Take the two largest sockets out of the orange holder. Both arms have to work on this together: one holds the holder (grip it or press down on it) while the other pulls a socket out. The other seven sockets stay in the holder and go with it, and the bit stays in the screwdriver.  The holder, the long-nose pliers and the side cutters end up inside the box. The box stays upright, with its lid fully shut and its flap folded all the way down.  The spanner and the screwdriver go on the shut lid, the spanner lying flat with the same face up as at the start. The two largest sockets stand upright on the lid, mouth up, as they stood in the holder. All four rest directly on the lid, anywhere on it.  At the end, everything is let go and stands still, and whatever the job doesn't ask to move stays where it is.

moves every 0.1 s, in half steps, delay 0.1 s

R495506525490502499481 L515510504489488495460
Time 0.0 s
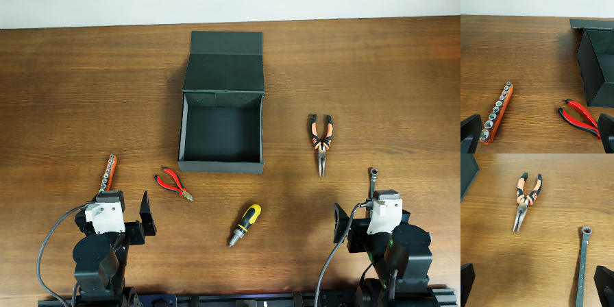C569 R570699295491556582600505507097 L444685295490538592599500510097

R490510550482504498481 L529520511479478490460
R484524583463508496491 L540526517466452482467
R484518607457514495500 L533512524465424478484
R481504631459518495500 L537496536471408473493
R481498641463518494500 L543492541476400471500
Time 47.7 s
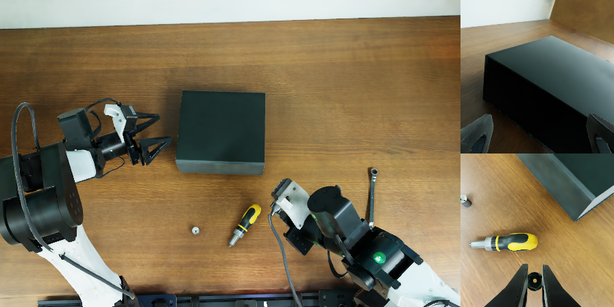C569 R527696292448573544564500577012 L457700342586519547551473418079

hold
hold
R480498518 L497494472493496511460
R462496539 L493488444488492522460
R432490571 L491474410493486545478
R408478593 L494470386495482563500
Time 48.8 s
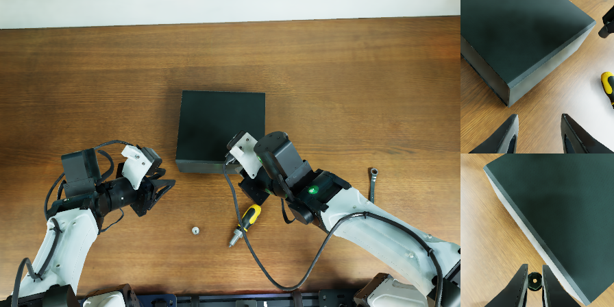C569 R506696317450575542565501576012 L466694307564562546569481430037

R411478579507498505490 L521568389466460567500
R432498554504498503490 L504562413473456560500
R448512536 L492554432480452553500
R466520516 L481540460489454542500
R473516509 L477528477496460531500
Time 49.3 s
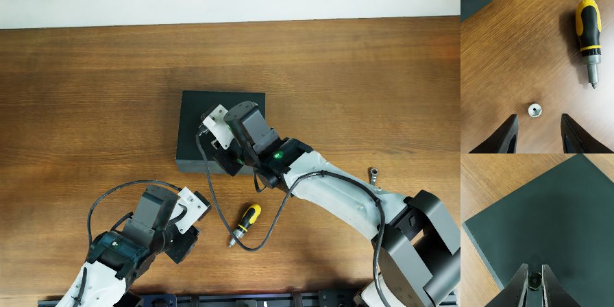C569 R494697331449574543565500576012 L480703285534588532576494436037

R476510505 L475516497502468520500
R480514500 L480508504506476513500
R482516498 L483504508507484509500
R485516494 L487502506507488507500
R487514493 L489502505507492505500
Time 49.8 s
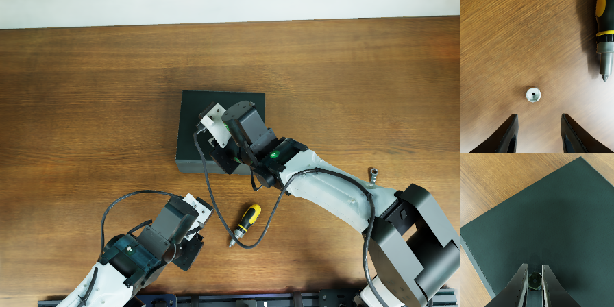C569 R493698332448573545565500576012 L478705282521592533584500446037

R485512494 L491502505507494505500
R485512494 L490502503504496503500
R485512494 L492502501
R489508495 L496504498
R494502499 L496506497
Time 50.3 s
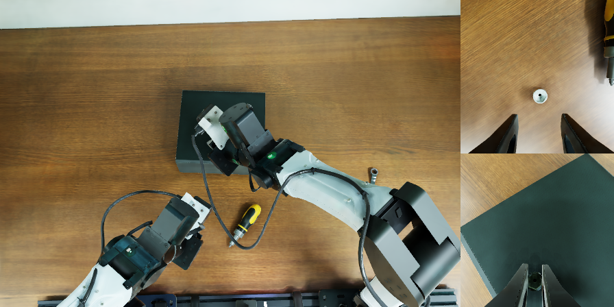C569 R492700332448573544564500577012 L477705283519591536586503448037

R496498500 L498506496
L500504496
hold
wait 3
R498498502500500502519
R498498502500500502519
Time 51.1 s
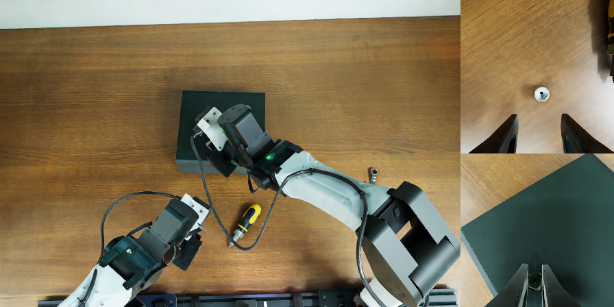C569 R491700331448573544564500577014 L477706283518592536586504449037

R500500500500500500513
hold
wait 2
R502468500
R502436500
R545432489496514500500 L510510515
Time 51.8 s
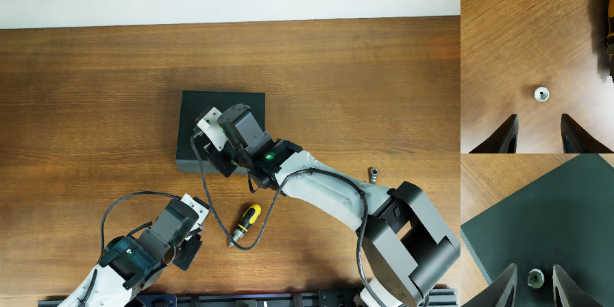C569 R492700331450576542564500577030 L477706283518592536586504449037

R586430478498530504500 L521522528
R629456465494544503500 L519536526
R658496459488552497500 L510546515
R668526458481558494500 L503538506
R668532456481558492500 L498534500
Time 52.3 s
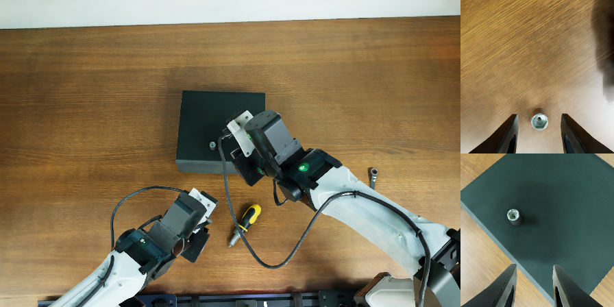C569 R510694322459579545578504563030 L480711287519591537586503449037

R664526454483558494500 L498526500
R662524455485556494500 L498522500
R662526453485556494500 L498514500
R661530451485554494500 L498508500
R659532449485552494500 L498504502
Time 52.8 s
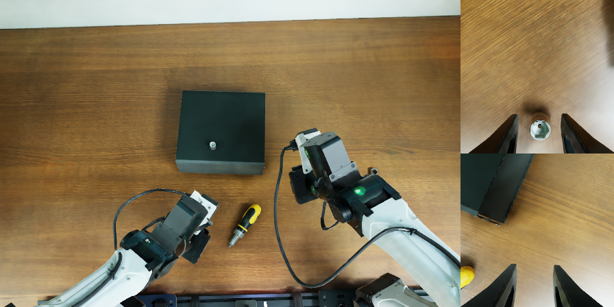C569 R544700311481588545595505529030 L480715287518591536586503449037

R657532445485550494500
R642532445485546494500
R630532444485540494500
R605528451487528493500
R583526456487520495500
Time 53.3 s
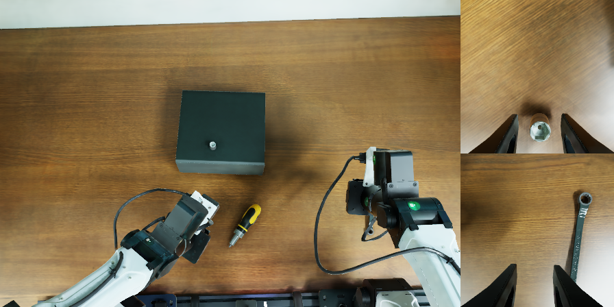C569 R575705301503592538599501489030 L480716287518592536586503448037

R555520467492510497500
R535516472492504499500
R514514478494498501500
R504512481494496503500
R498512482496496502500
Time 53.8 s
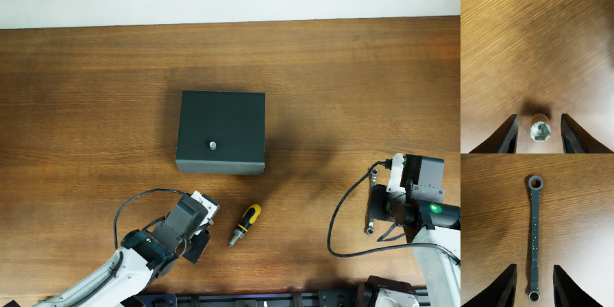C569 R585707297509593534598498480030 L480716287518592536585504448037

R496512482496496502500
R496512482497498504500
R496512484
R497508488
R497502494
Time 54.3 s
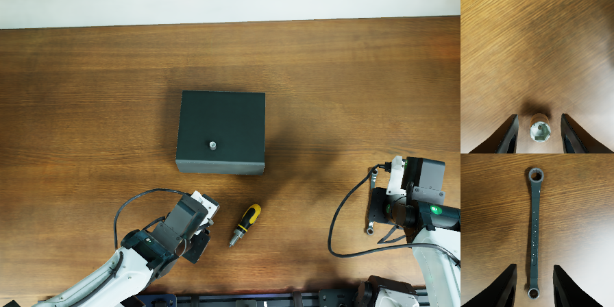C569 R585708296508594533598499481030 L480716287518592536585504448037

hold
hold
hold
hold
L500500500500500500464
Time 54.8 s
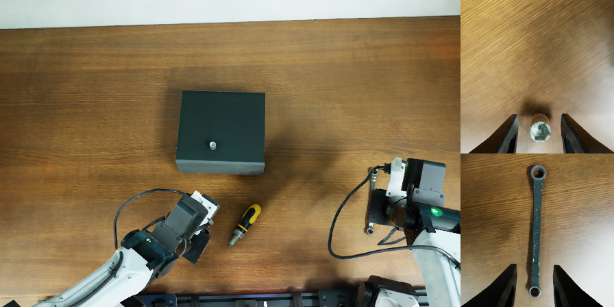C569 R585708295507594533598500481030 L480716287518592536585504448037

L500500500500500500464
L500500500500500500486
L500500500500500500486
L500500500500500500486
hold
R504522514 L501468506
R506544530 L499436510
R506562534496502500500 L503400560506496497490
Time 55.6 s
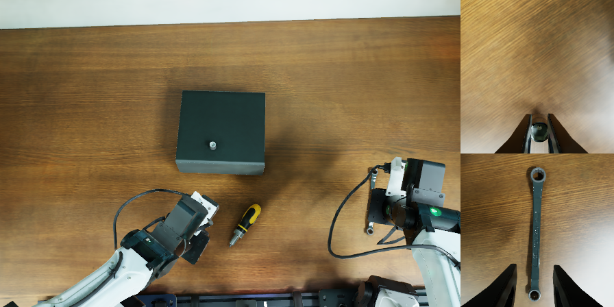C569 R585710297507594535598500481030 L479715285516593533585504448015

R506566530494504501500 L512374617513494492490
R502556518 L511370646513496490490
R501548508 L505382642507500495490
R500536500 L503398643505502495490
R500528500 L503406647505502495490
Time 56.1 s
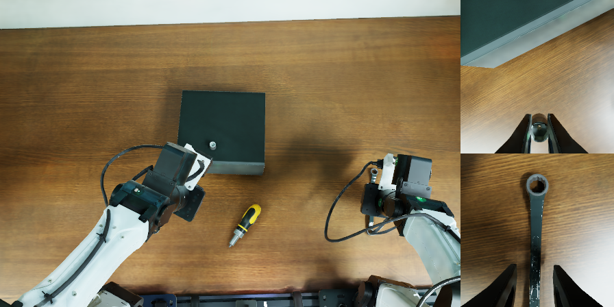C569 R586721302506594533598500481030 L477695307513592536589505455015

R500516500 L502440637505500495490
R500508502 L503470627505500495490
R500504504 L502504588503502496490
R500504504 L503518562505502495490
R500504504 L504514536505504493490
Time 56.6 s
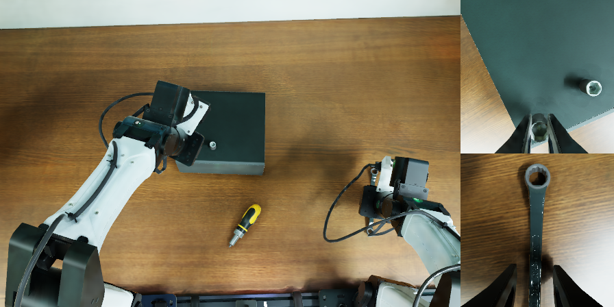C569 R586723301506594533598500481030 L476691331512592537590505457015

R500504504 L505508522503502496490
R500504502 L503510510
L503514506
L502512502
L502510498
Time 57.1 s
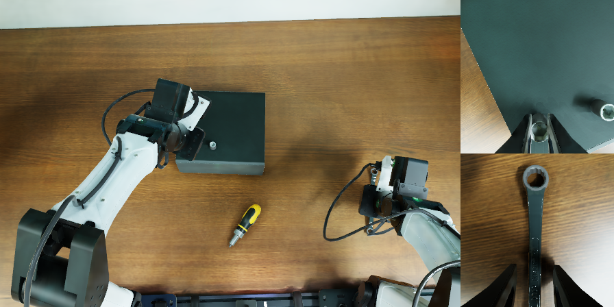C569 R586724301507594533598500479030 L477694335513591539590506456015

L502504498
hold
hold
hold
R500500500500498500470 L502502500500502496518
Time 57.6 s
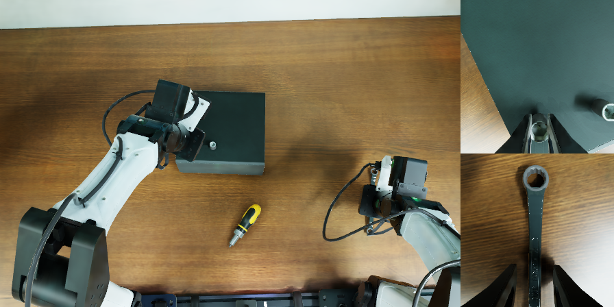C569 R586724302507594533598500479030 L477694335513591539590505456015

R500500500500500500470 L500504500500502498518
R500500500500500500491 L500502500500500498514
R500500500500500500491
R500500500500498500491
hold
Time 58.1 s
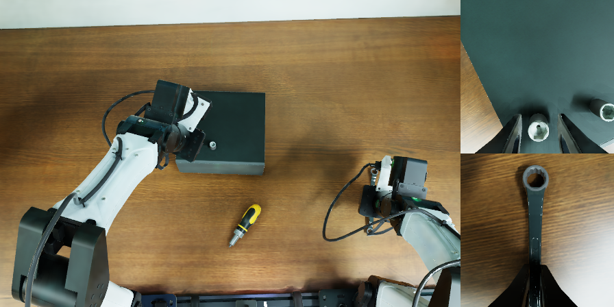C569 R586724302507594533598500479010 L477695335515591538589504455031

R494470503 L498472500
R489440505 L498440500
R448418534504488500491 L473416475
R414408573514478498491 L451390462512500497500
R388410590516476500491 L428396436516500496540
R379422583512478501491 L422416421514504498540
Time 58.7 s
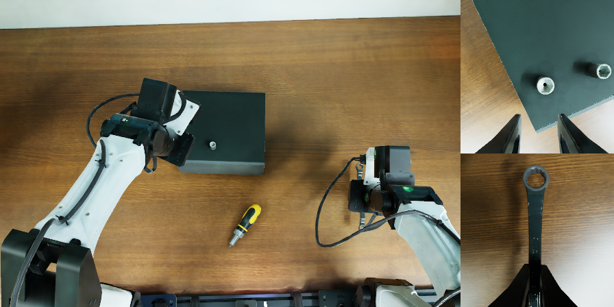C569 R575715304503595530600499492010 L470687328513593534590503457042

R376430577508480501491 L430452416506506499537
R374430575506480501491 L443468424504508500519
R372428578508480501491 L461474444504508500509
R371428580508478503491 L475476457504508500500
R368434578508474503491 L489482477504508500500
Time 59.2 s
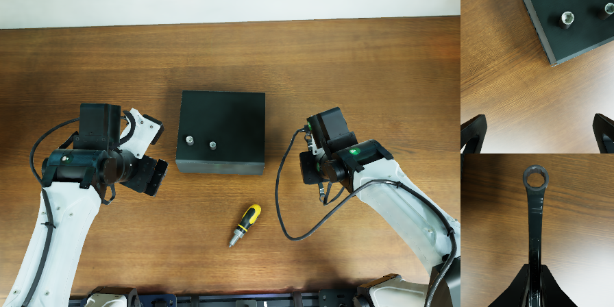C569 R547703319496595531599499515010 L456678313514592537591503458089

R366438576506472503491 L498488484504506500500
R364446575506470501491 L503492490
R360452575506470503491 L503490490
R360466573506470503491 L501488494
R359478571506470503491 L501488494
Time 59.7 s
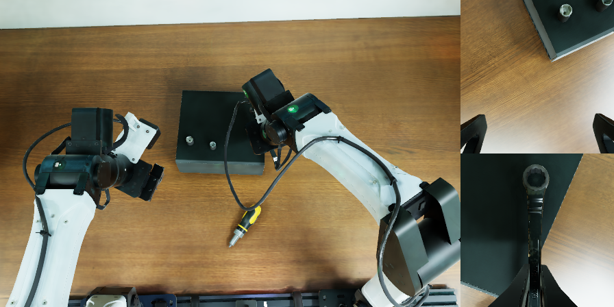C569 R519696334490595530594499534010 L455678312515592537590503456090

R372490562504470503491 L501490494
R388496554504470503491 L502494496
R422508538502478504491
R449518524502484504491
R473516511502490504491
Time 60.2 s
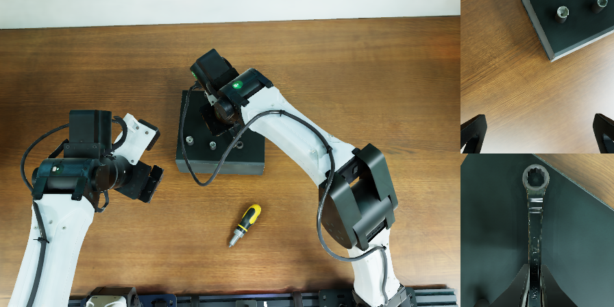C569 R498699345486595529587498549010 L455676311515591538590504456090

R479508511503494506491
R485504506503496506491
R490510501
R494512497
R495510495
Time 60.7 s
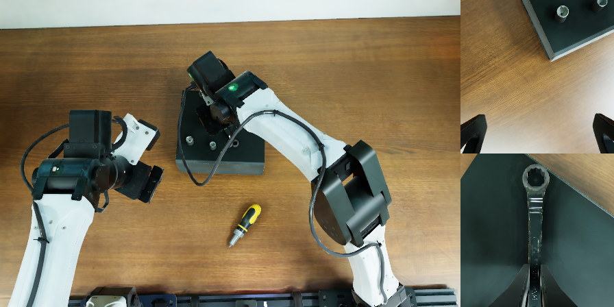C569 R496701347484594531587498550010 L455676311515591538590503456090

R494504497
R494504497
R494504497
R494504497
R496504497
R496504497
R498502498
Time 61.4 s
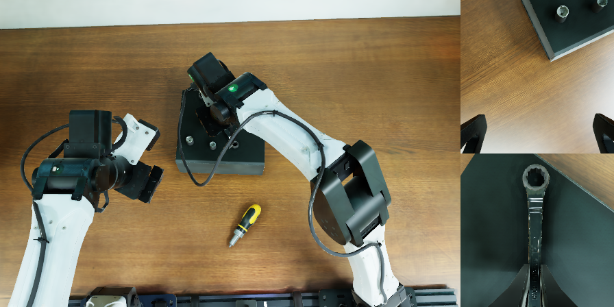C569 R495702347483594531586499551010 L455676311515591538590503456090

hold
hold
hold
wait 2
R500500500500500500519
R500500500500500500519
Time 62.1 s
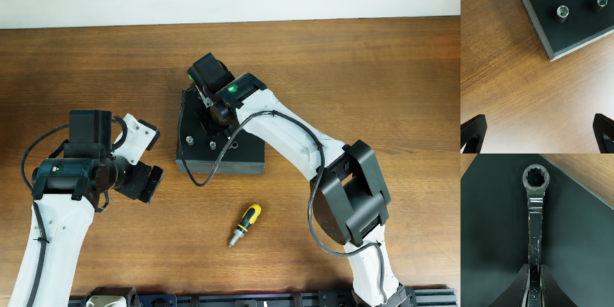C569 R495702347482594530586499552012 L455676311515591538590503456090

R500500500500500500514
hold
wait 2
R500472498
R502444496
R508422463500520502525
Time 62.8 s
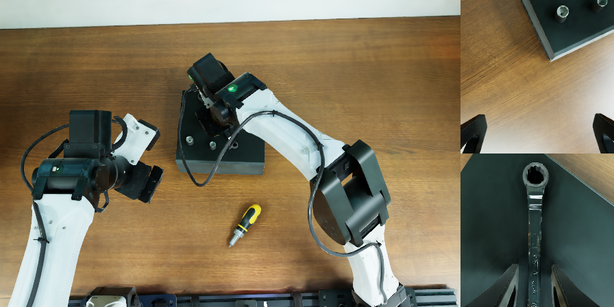C569 R496702345484595528586499552027 L455676311515591538590503456090

R511406436507542505525
R522406397507564507511
R536406381511578507500
R546438382511590507500
R553472385511596505500
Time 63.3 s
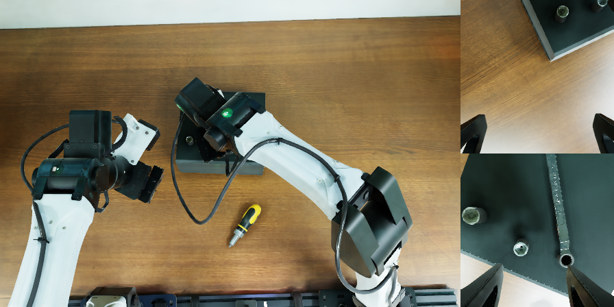C569 R498693324492596528595499531052 L455676311515591538590503456090

R555510391511602505500
R552528397513604505500
R548536410513600507500
R543540418515596506500
R537532435515584508500
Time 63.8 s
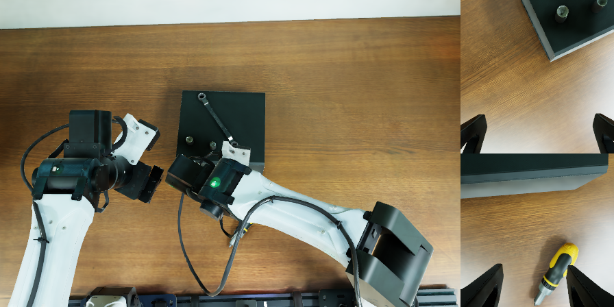C569 R505702297511596527598494479052 L455676311515591538590503456090

R530524448517572508500
R523510469515558508500
R516502480515544508500
R510492497513530507500
R506488503513518505500
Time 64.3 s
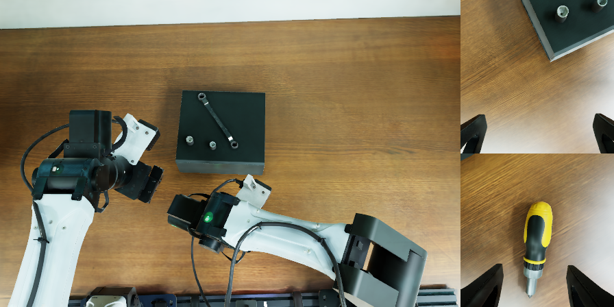C569 R509710285520595524585495447052 L455676311515591538590503456090

R503484510511512505500
R503484510510508503500
R503482512510506503500
R503482512510504503500
R503484510508504503500
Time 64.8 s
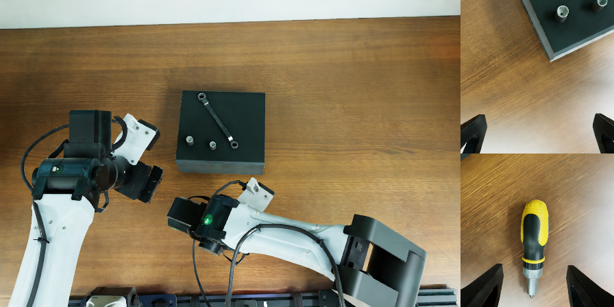C569 R509710284521595525582497443052 L455676311515591538590503456090

R503486508506502501500
R500490504
R498494502
R498496500
R498496500
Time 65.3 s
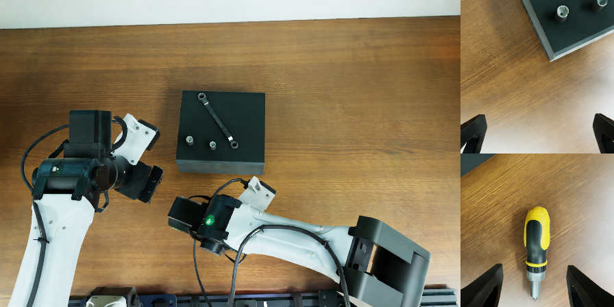C569 R509708286520594528581500441052 L455676311515591538590503456090

hold
hold
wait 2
R512516515
R524532529500502500500
R529552527
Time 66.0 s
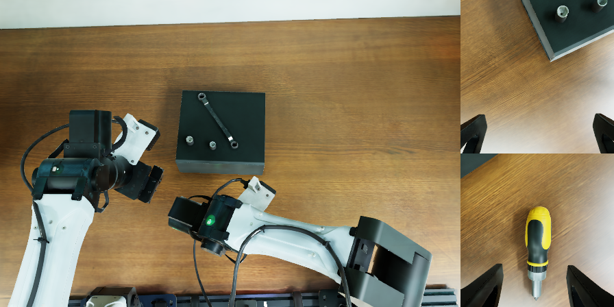C569 R509709286519594528581501441052 L455676311515591538590503456090

R533562522
R524560511497500494500
R521558506495498493500
R523554503495500491500
R522550501495500489500
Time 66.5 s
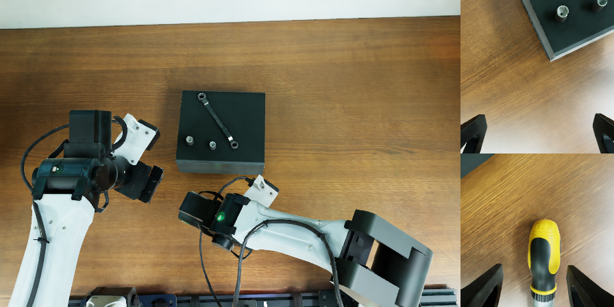C569 R510716289516594530580505441052 L455676311515591538590503456090

R522540501495500489500
R520532502495500491500
R520528502495500491500
R518528502495500491500
R518526502495500491500
R518526502495500491500
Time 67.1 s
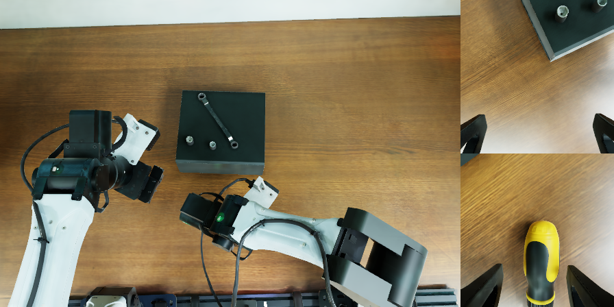C569 R511719289517594529581503441052 L455676311515591538590503456090

R514522500497500494500
R508512501
R504506500
hold
hold
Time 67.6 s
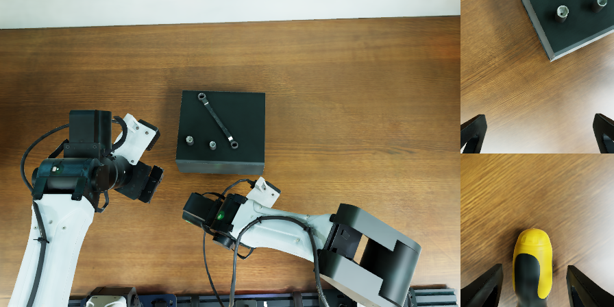C569 R513722289520594528581500441052 L455676311515591538590503456090

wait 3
R500500500500500500460
R500500500500500500460
R500500500500500500470
R500500500500500500471
R502500500500500500471
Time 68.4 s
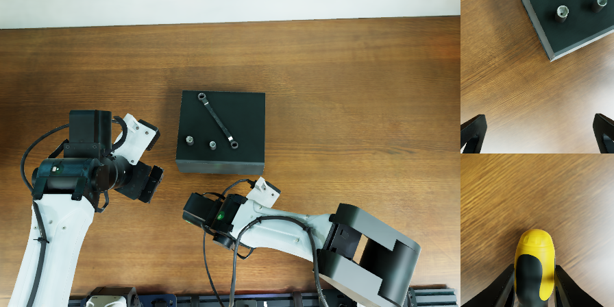C569 R513722289520594528581500441030 L455676311515591538590503456090

hold
R500468504
R501434506
R492388537500482502490
R465348575506464513490
R454334608508448519490
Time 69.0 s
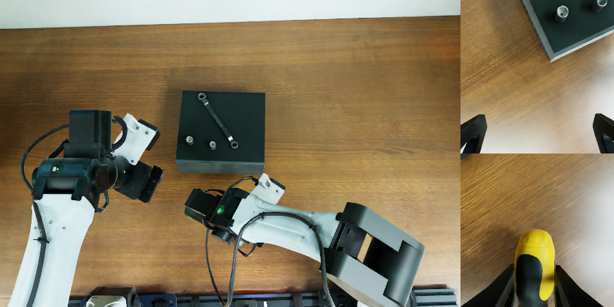C569 R516715291526593525582492443030 L455676311515591538590503456090

R462340617508438513490
R471384632505432507490
R473420646505426505490
R474460652502426502490
R470488653500424498490
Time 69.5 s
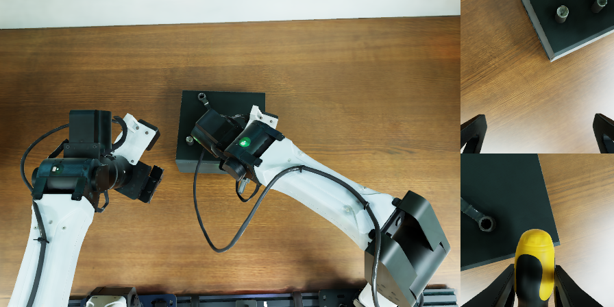C569 R513693319510594534596500471030 L455676311515591538590503456090

R468496635498428498490
R466490623500434502490
R464494589503448506490
R465504561505462507490
R469508528503474508490
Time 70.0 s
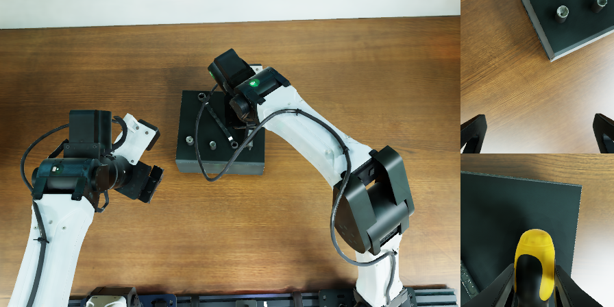C569 R513698345502594533600496505030 L455676311515591538590503456090

R473502513503484508490
R479496509503490508490
R484502504501494508490
R488502499499496506490
R490502497497496506490
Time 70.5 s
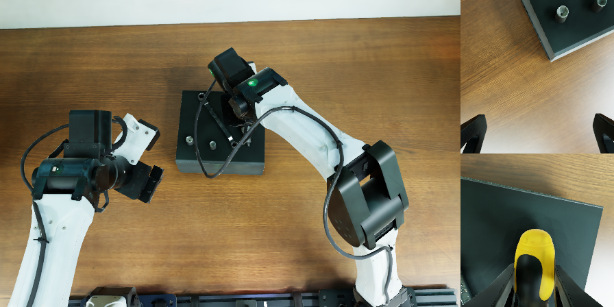C569 R511701348498594535599497513030 L455676311515591538590503456090

R490496499499498506490
R490496499499498506490
R490496499499498506490
R490496499499498506490
R490496499
R490496499
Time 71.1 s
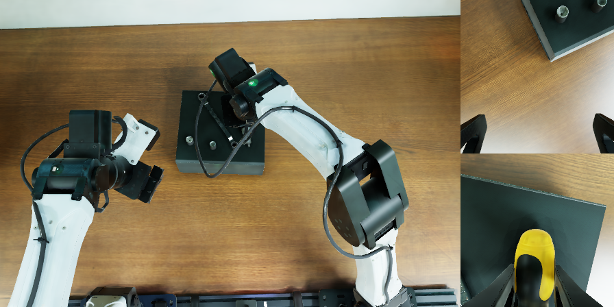C569 R511701348498594534599498513030 L455676311515591538590503456090

R492496499
R492496499
R494496499
R498496500
R500496500
